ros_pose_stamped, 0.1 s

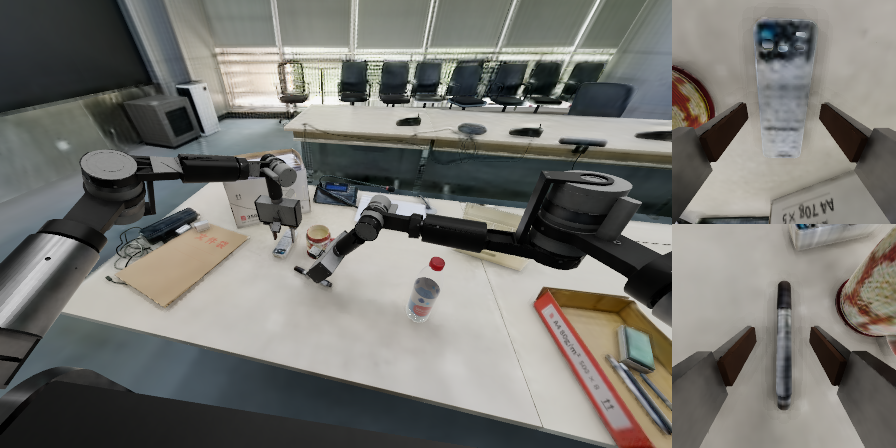R 583 137 47, 21 52 -83, 93 -38 0, 48. L 721 274 45, 0 0 -100, 10 99 0, 65. Base. Head 7 40. Camera 130 8 627, 76 9 -64, 12 -99 0
right_pose: {position: {x: 0.5834, y: 0.1371, z: 0.0468}, orientation: {x: -0.793, y: -0.534, z: -0.242, w: 0.164}}
right_gripper: {position: 0.0484}
left_pose: {position: {x: 0.7206, y: 0.2738, z: 0.0453}, orientation: {x: -0.051, y: -0.999, z: 0.000, w: 0.001}}
left_gripper: {position: 0.0652}
base: {forward: 0.0000, left: 0.0000, turn_left: 0.000}
head: {pan: 0.119, tilt: 0.699}

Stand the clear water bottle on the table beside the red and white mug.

right_pose: {position: {x: 0.5762, y: 0.1094, z: 0.0731}, orientation: {x: -0.800, y: -0.539, z: -0.220, w: 0.149}}
right_gripper: {position: 0.0505}
left_pose: {position: {x: 0.7213, y: 0.2741, z: 0.0715}, orientation: {x: -0.051, y: -0.999, z: 0.000, w: 0.001}}
left_gripper: {position: 0.0674}
